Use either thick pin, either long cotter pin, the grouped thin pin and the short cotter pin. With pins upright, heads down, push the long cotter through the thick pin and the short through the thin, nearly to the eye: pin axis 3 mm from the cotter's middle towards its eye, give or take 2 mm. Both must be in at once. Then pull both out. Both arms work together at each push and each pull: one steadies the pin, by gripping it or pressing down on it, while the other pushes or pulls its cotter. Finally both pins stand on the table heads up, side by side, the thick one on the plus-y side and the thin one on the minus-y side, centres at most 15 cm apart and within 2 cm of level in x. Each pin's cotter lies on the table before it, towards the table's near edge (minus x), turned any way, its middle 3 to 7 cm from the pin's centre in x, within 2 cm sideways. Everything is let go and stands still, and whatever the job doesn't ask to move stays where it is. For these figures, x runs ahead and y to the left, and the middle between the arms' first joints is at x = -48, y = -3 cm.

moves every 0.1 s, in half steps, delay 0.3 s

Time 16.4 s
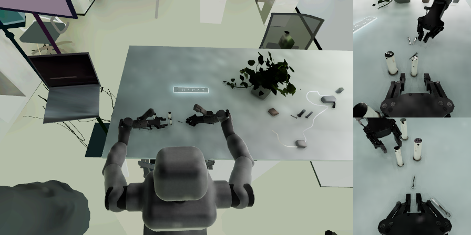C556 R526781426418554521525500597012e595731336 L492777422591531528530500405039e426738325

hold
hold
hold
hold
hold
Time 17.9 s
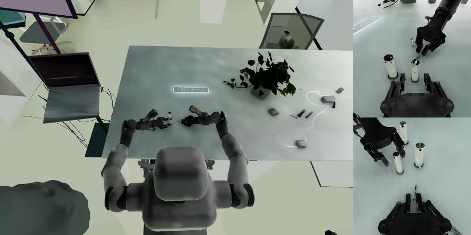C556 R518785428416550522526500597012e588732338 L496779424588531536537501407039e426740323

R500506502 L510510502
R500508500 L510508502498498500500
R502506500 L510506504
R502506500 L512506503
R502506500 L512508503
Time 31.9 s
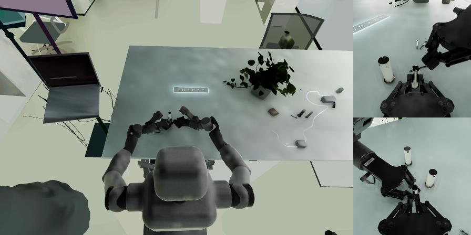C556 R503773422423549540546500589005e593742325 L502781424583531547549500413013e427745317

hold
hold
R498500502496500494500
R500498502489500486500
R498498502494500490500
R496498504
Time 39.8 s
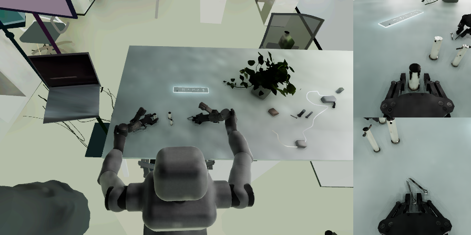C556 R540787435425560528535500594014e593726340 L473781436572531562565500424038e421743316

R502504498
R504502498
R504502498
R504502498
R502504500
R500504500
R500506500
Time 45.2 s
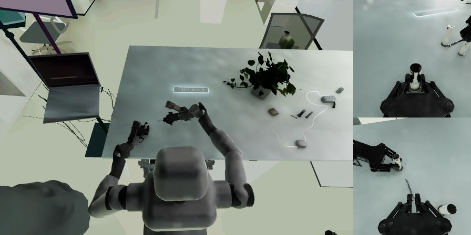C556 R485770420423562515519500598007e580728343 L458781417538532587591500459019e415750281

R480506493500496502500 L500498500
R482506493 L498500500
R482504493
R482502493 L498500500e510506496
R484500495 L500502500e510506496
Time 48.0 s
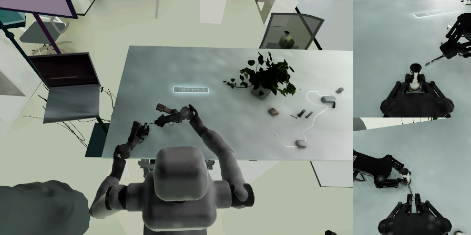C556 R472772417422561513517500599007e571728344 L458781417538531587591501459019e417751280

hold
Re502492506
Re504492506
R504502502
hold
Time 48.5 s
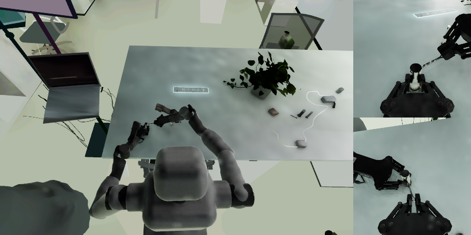C556 R470772417422561513517501599007e570728345 L458781417538531587591501459019e417751280

hold
hold
hold
hold
hold
hold
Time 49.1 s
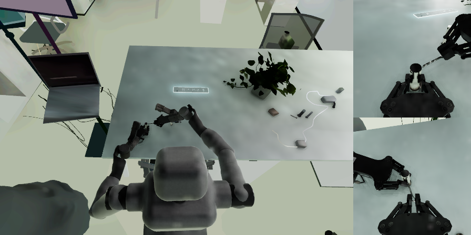C556 R470773417422561513517500599007e570727345 L458781417538531587591501459019e417751280

hold
R498500498
R496500498
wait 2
R496500500
R494500500
R494500498
hold
R496500500
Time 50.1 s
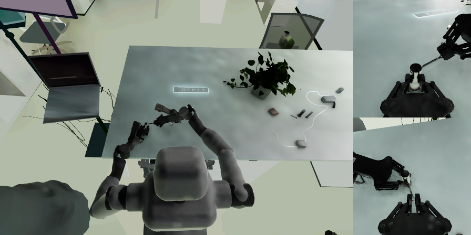C556 R470772417422561513517500599007e570727345 L458781417538531587591501459019e417751280

R496500500
R496500498
R494500498
R490500498500498498500e498488508
R486500497e494486508
R500500500500500500500
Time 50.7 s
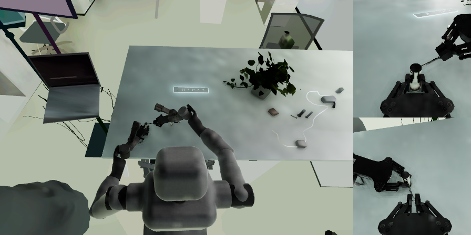C556 R469772417422561514517500598007e570727346 L458781417538531587591501459019e417751280

R500500500500500500500
hold
hold
hold
hold
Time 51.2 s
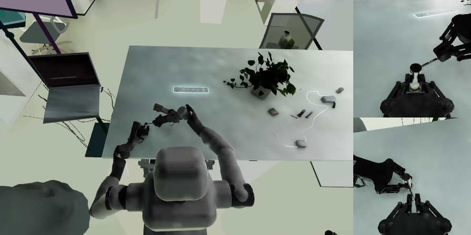C556 R468772417422562513517500599007e569726346 L458781417538531587591501459019e417751280

R496500500
R492500498
R490500498
R490500498
R490500498
R490500498
R490500498
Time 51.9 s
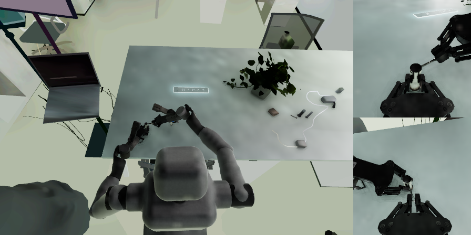C556 R466772417422562513517500599007e568725347 L458781417538531587591501459019e417751280

R490500498
R488500499
R488500499
R490500498
R490500498e498490506
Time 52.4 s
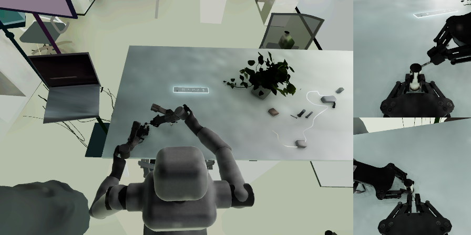C556 R464772416422562513517500599007e566725347 L458781417538531587591501459019e417751280

R490500498e498488506
R492500498
R490500498
R488500499
R494500498
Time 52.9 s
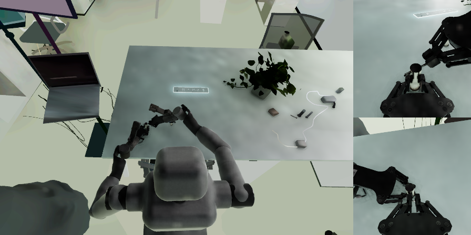C556 R462772416423562513517500599007e565724348 L458781417538531587591501459020e417751280

hold
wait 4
R508500502
R516500501
R528500505
R536500504
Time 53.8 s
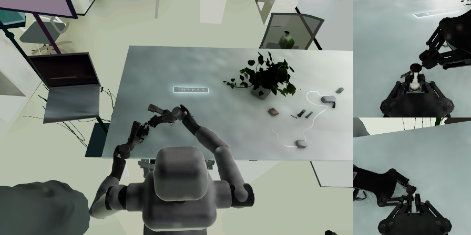C556 R460772416423562513517500599007e565724348 L458781417538531587591501459020e417751280

R544500506
R544500506
R544500508
R542500506
R542456506500504500500 L504474502502500502490
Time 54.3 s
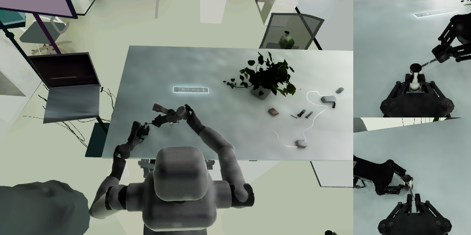C556 R468772417423562513517500599007e570724347 L458781417538531587591501459020e417751280

R542412504 L510450502504502504490
R540404504502506502500 L520440507510508508490
R544426504502508502500 L525444513514510509490
R548440504502508500500 L531450515515510511490
R530462505 L523460511512506505490
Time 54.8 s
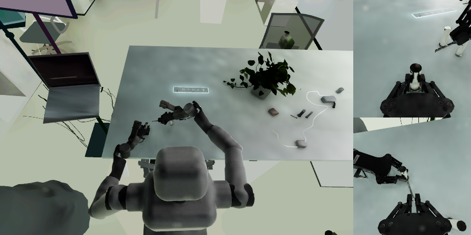C556 R480760418423562515519501598007e581722347 L460777416539532586591504458020e416751280

R538474506502506500500 L525460511514508507490
R558482503500508500500 L531458513517512511490
R574480507500512500500 L537452516519514513490
R568500503500510500500 L539450516519514513490
R566520503502510500500 L539452514519514513490
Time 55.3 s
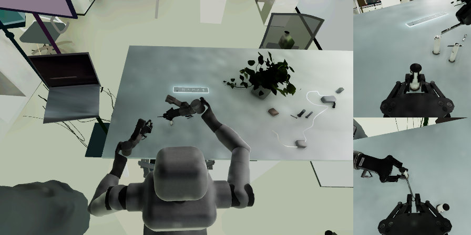C556 R491751418424562519525500597007e591720344 L466771418543528586586515451020e414750283

R568532503500512500500 L539452514517512513490
R560540503500510500500 L537452514517512513490
R552550504500508500500 L539450512519514513490
R550558502500508500500e517530467 L539450512519514513490
R536538502e509522476 L525464511512508507490
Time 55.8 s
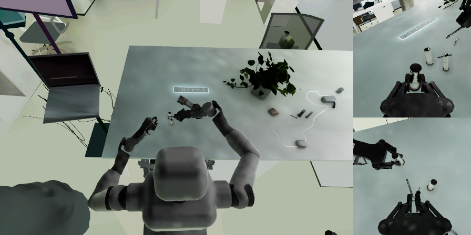C556 R507755419426562526534500594007e602723337 L475764420549524584577532445020e413749289

R526542501 L525464511512508507490
R528554503500504500500 L531462511515512511490
R540574502498508498500 L539454512517514513490
R526550501 L523464511512508507490
R520548501 L525462511514508507490
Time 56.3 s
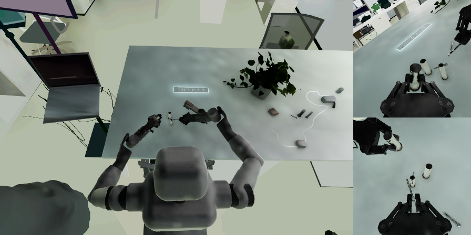C556 R515765419426561529537500593007e605727332 L482758422554521581569544442020e413747294

R516548503 L531462511515512511490
R518556501498504498500 L535456510514512509490
R510540500 L524462509512508507490e509500520
R506528500 L524468507512508505490
R504520502 L520468507512508505490
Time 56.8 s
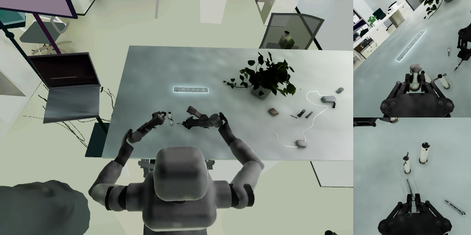C556 R521780419428562531540500592007e605730329 L490752424560519578558557441019e413746300

R502516502 L518468507510506506490
R502512500 L516472507508506504490
R502510500 L514474505508506504490
R502510502 L512474505508504504490
R502512502 L514474505508504504490
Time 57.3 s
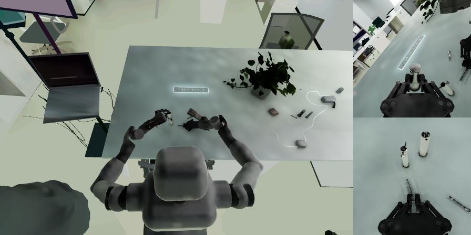C556 R521784419428562531540500592007e605731328 L494748425563518576551563442019e415745304

R502512502 L514476503506504504490
R502510502 L510478504506504502490
R502506500 L506480504
L504484502
L502484502
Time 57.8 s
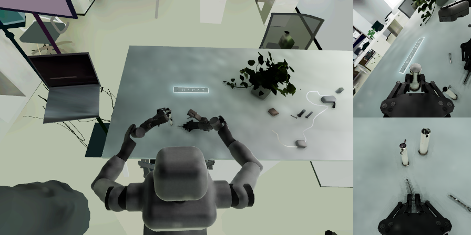C556 R522786419428562531540500592007e604732328 L497746426564518574547567443019e415744306

L502484500
L502484500
L502488502
L500490502
L500494500
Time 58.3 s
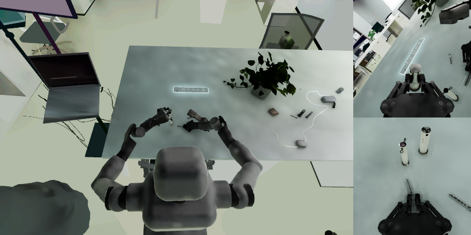C556 R522786419428562531540500592007e604732328 L497746426565518574547567443020e415744307

hold
hold
hold
hold
R500498500500500500537 L500500500527508533490
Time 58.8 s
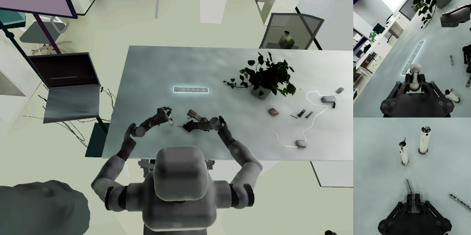C556 R522786419428562531540500592007e604732328 L497744426565517574547568444020e414743307

R500496500500500500537 L500502500557514564490
R496468502498502502527 L500500500565518575490
R492440504494504502509 L500504500563516575490
R484422511490504504500 L500500502557514568490
R479422513486504507500 L502502498551514560490
R478432511486506507500 L502500498542512548490
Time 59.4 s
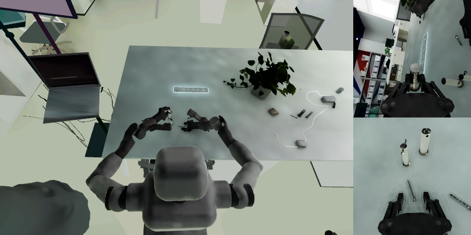C556 R521782419428563531542503591043e604731329 L497744426565516575499598480019e409738310

R474432511486506507500 L502500500540512546490
R472428511484506507500 L502498500544512550490
R473424513484506507500 L500498500544512550490
R475428513482508507500 L500500500544512550490
R475426513482508507500 L500498500544512550490e492484506
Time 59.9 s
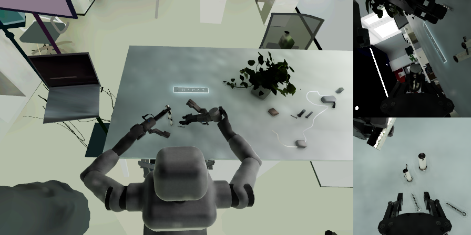C556 R516765421427563526546518587043e602727334 L498744426565517574452585523019e405731313

R475428513484506507500 L500498500544510548490e492486506
R475428515484506507500 L500498500544510548490
R475426513482508507500 L502498500544512550490
R475426513482508509500 L500498500542512548490
R471438515484506507500 L500496500525506527490
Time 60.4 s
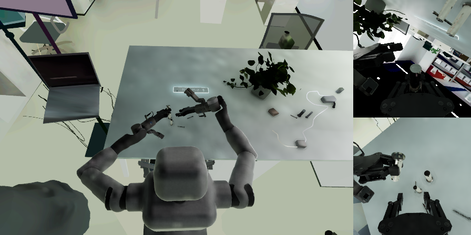C556 R510748424425563520550534580043e595721342 L497745426565516574426539555019e402726315

R469450515486506505500 L500498500506502506490
R476468509492504504500
R482500507
R476516505496500500500
R472514503e490488508
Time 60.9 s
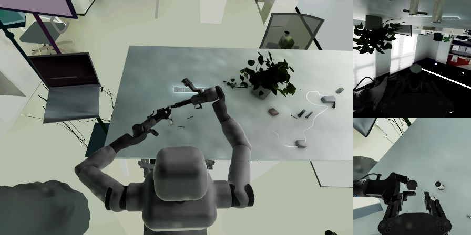C556 R503735427423561517552546572043e589715348 L498745426565516574424512564019e401723317

R480512503e498484506
R488512505
R492512504
R490508502
R488508501
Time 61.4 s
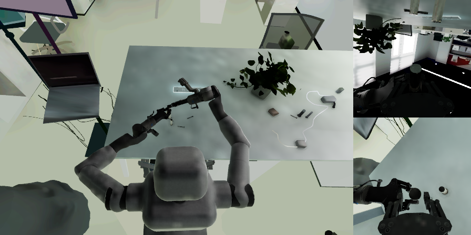C556 R498738428423562516552547571043e586712350 L497744426565516574424512564019e401723317

R488510503e502486504
R488510501e506482504
R500506502
R504502502
R504498502
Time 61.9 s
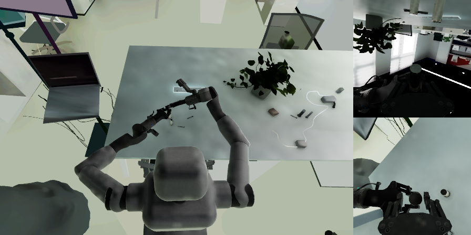C556 R494740428422561516552548571043e586711350 L497744426565516574424512564019e401723317

R502498502
hold
hold
hold
hold
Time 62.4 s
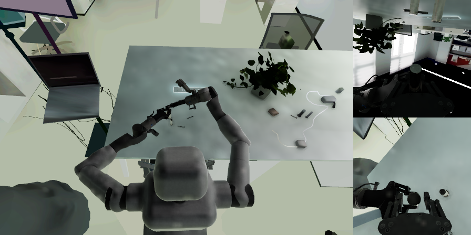C556 R495740428423562516552547571043e586710351 L497744426565516574424512564019e401723317

R500500500500500500460
R500500500500500500460
R500500500500500500469
R498500498500500500475
R498500498500500500475
R500500498500500500475
hold
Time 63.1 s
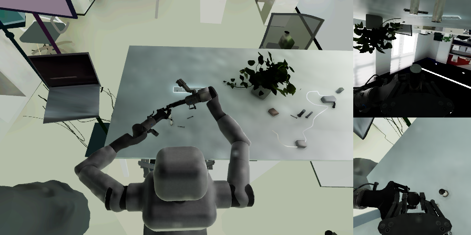C556 R495740429423562516553547571026e586710351 L497744426565516574424512564019e401723317

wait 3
L500500500500500500520
L500500500500500500520
L500500500500500502517
hold
hold
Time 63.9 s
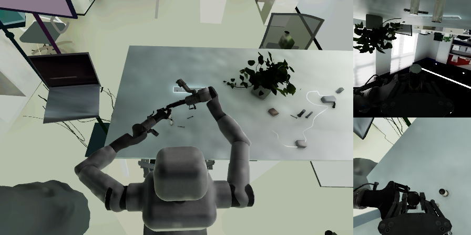C556 R495740428423562516553547571026e586710351 L498744426565516574424512564028e401723317

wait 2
R517504519
R532510537
R544530536510502494490
R543544524518502489490
R540558506521500487490 L500500500477494471500
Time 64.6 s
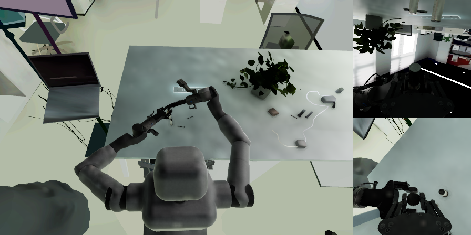C556 R498741432423561516552547571026e587710350 L497744426565516574424511564038e401723317

R538566496525500485490 L500500500451488444500
R526550491520500489490 L500502500460490454500
R524550489520498489490 L498502502460488454500
R530556493525498487490 L498504502447486442500
R528554491518500489490 L500504500458490454500
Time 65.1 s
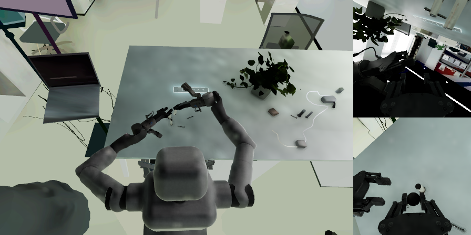C556 R508753434429565528557528578026e594713347 L498744426566516574429545554038e402726315

R522548491516500491490 L496502502462490456500
R520540495518500491490 L496504502458488452500
R522544493514500491490 L498504502462488458500
R514528493510500494490 L498504502475492473500
R508524496506500496490 L498502502473492467500
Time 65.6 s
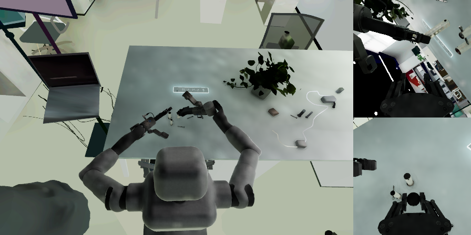C556 R513763434434565539558510581026e600718341 L498743426566516574452584524038e404731313

R504522498504500498490 L498500500464490458500
R506524500504500498490 L496504502464490460500
R508520502 L498502502473492467500
R508512502 L498502502485494485500
R504510502 L496504502481494481500
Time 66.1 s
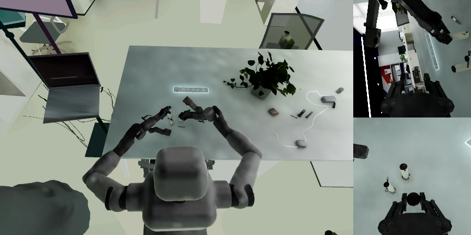C556 R515771432437564543557501582026e602720338 L498744426566516574486599490038e408736311

R502512502 L498500502473492467500
R502516502 L498502502466490461500e525528487
R500516500 L498506502466490461500e527530485
R500512500 L498502502479494475500
R500508500 L496504502464490460500
